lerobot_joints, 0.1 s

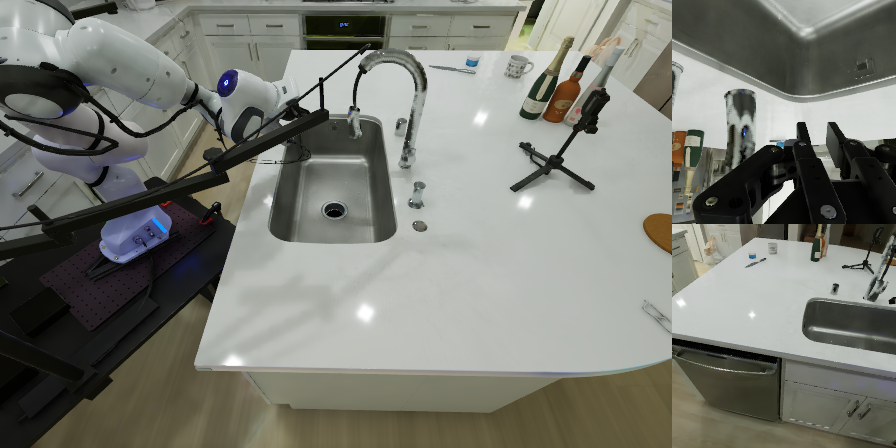R joints -128 29 85 -142 -41 190 -7, 524 -332 181, 79 -13 -60, 14 99 -3, 21. Camera -209 -915 705, 55 37 -75, 56 -83 0
{"j1.pos": -128.1, "j2.pos": 29.2, "j3.pos": 84.6, "j4.pos": -142.4, "j5.pos": -41.0, "j6.pos": 190.2, "j7.pos": -6.8, "grip.pos": 23}

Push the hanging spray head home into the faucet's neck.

{"j1.pos": -117.9, "j2.pos": 24.9, "j3.pos": 73.8, "j4.pos": -134.5, "j5.pos": -36.6, "j6.pos": 194.8, "j7.pos": -7.0, "grip.pos": 24}
